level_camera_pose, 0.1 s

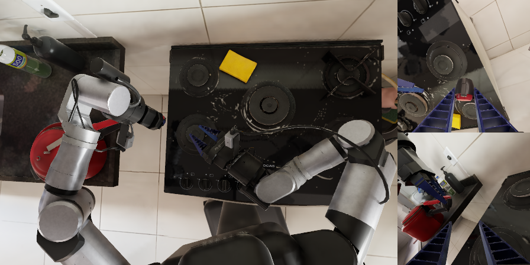R -124 771 59, -78 6 62, 52 61 60, 48. L -243 745 94, 15 98 -13, -85 19 49, 33. Camera 896, -15 99 7, 99 15 0
R469693265422506562552561560048 L439686273515598487415519549033

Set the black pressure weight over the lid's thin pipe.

R470693264422507562553561559048 L437685272515598488415519549000
